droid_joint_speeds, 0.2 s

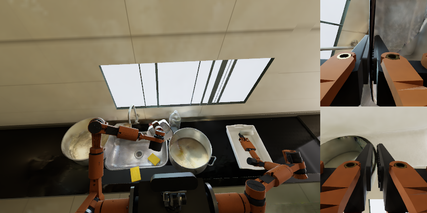R joints -39 25 -21 -74 -66 40 -11, 571 -735 46, 93 -8 -35, 11 99 7, 5. L joints -42 94 17 -104 -89 78 -44, 509 63 386, 64 8 -76, -66 -44 -61, 3. Camera -63 39 1269, 65 -1 -76, -4 -100 -2

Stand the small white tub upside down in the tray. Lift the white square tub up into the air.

[0.00, 0.00, 0.00, 0.00, 0.00, 0.00, 0.01, 1.00, 0.00, 0.46, 0.25, 0.06, 0.76, -0.18, -0.27, 1.00]
